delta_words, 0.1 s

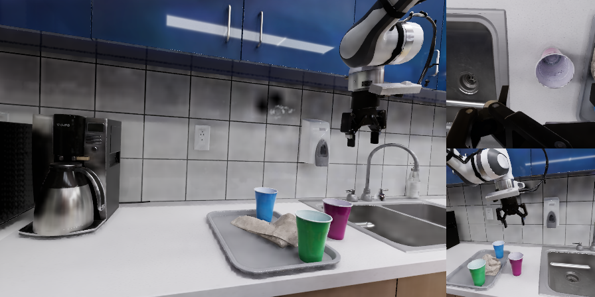R 432 -2 669, 12 99 11, -95 15 -28, 88. Camera 311, 0 4 100, 100 -5 0

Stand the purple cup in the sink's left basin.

R left 62 down 117 away 21 tipaway 1 ccw 13 tipright 12
